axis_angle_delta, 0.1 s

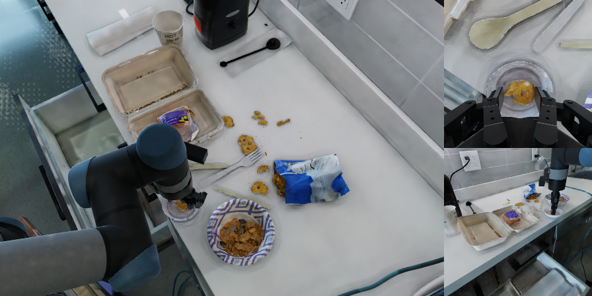R 403 -52 31, 1 0 -100, 34 -94 0, 43. Camera 265 -299 815, 35 30 -89, 65 -76 0

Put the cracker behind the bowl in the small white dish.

position: 0.0 0.1 -0.7; rotation: 0.52 0.86 -0.06 0.3; gripper: 4.3
